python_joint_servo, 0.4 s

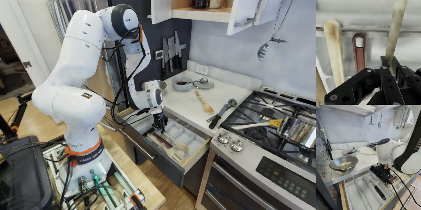R joints 27 39 -16 -136 -33 168 132, 439 43 -90, -1 -29 -96, 100 7 -3, 10. Camera -41 -505 637, 52 63 -58, 76 -64 -2
arm.servo_j([0.469, 0.675, -0.286, -2.370, -0.583, 2.935, 2.305])
arm.gripper.move(0.010)

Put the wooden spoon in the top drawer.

arm.servo_j([0.466, 0.673, -0.283, -2.372, -0.583, 2.935, 2.305])
arm.gripper.move(0.025)
